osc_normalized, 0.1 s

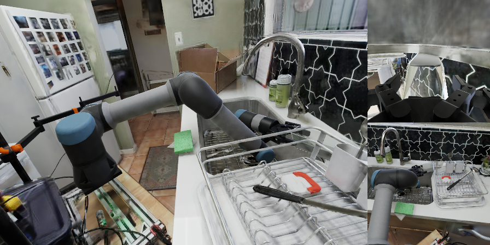R 585 -508 32, -19 -98 0, 98 -19 0, 85. Camera -88 -652 435, 58 69 -44, 71 -69 -14

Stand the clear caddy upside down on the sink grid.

[0.001, -0.001, -0.003, -0.004, 0.004, 0.000, -0.05]
